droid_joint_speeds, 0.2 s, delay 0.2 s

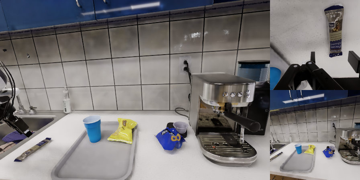R joints 61 8 -24 -147 -45 160 93, 395 272 113, 32 -13 -94, 28 96 -4, 62. Camera -3 -337 414, 94 22 -25, 21 -97 -7

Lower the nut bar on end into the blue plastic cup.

[-0.01, 0.00, 0.01, 0.00, -0.01, 0.01, -0.02, 0.29]
